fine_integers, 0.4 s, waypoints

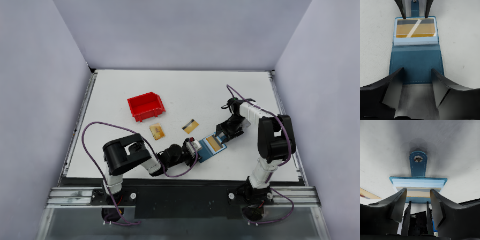R 275 -198 28, -9 16 -98, -86 -52 0, 45. L 204 -79 19, 45 -83 -32, -88 -48 0, 50. Camera -164 9 946, 51 0 -86, 0 -100 0
27543,-19843,2760,-26464,14963,2357,4531,20386,-7917,1950,18557,-11060,13326,4996

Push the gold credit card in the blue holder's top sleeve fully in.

27198,-19888,2017,-26337,15263,2505,4502,20194,-7580,1079,18916,-11201,13087,5004
